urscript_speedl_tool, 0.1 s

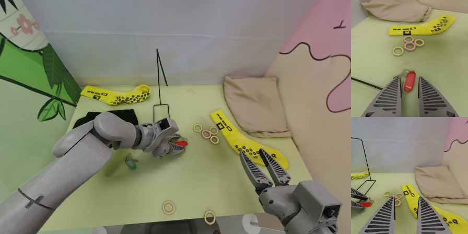R 272 436 144, -9 41 91, 99 0 10, 57. L 54 568 230, 59 77 25, 39 0 -92, 45. Base. Head 0 54. Camera 586, 5 85 53, 100 -6 0

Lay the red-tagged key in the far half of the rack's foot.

speedl(in_tool([0.000, 0.000, 0.000, 0.00, 0.00, 0.00]), a=5) # right
rq_move(132) # right
speedl(in_tool([-0.007, 0.000, 0.000, 0.00, 0.00, 0.00]), a=5) # left
rq_move(169) # left
set_base([0.000, 0.000, 0.00])
set_head([0.00, 0.00])
